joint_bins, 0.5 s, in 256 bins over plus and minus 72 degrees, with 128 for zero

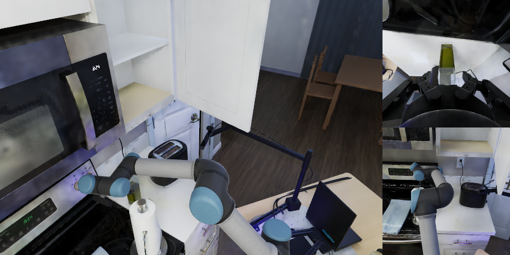R joints -216 -49 59 -91 -132 -77, 455 577 164, 47 -49 -74, 72 70 0, 85. Camera -483 565 1121, 78 -28 -56, -34 -94 0

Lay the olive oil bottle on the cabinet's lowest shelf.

123 126 137 116 128 120 254
